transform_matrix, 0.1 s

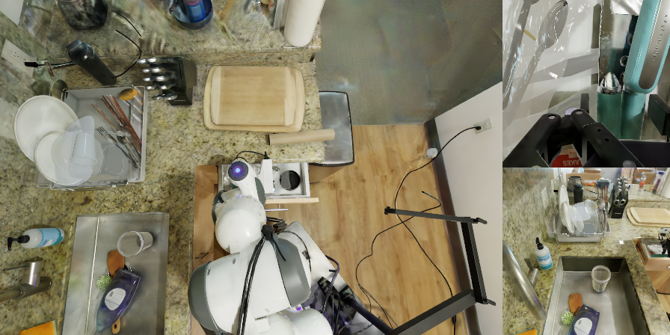R 430 -223 56, -8 -12 -99, -82 58 0, 61. Camera 312 -126 1123, 17 -13 -98, -60 -80 0
matrix: -0.572 -0.816 -0.080 0.430 -0.808 0.578 -0.116 -0.223 0.141 -0.002 -0.990 0.056; gripper: 0.061

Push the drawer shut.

matrix: -0.572 -0.816 -0.082 0.429 -0.808 0.578 -0.116 -0.222 0.142 0.000 -0.990 0.058; gripper: 0.060
